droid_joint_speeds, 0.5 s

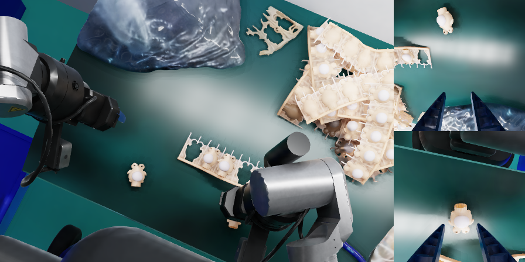R joints -14 -16 28 -98 -28 101 115, 213 -86 43, -22 14 -97, -17 97 18, 41. L joints -46 77 -77 -119 -112 -36 34, 276 192 125, 9 -37 -92, 1 93 -37, 32. Camera 169 -17 1073, 15 7 -99, 41 -91 0

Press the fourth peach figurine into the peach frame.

[-0.07, -0.13, 0.19, 0.09, -0.15, -0.20, 0.14, 0.61, 0.00, 0.00, 0.00, 0.00, 0.00, 0.00, 0.00, 0.70]
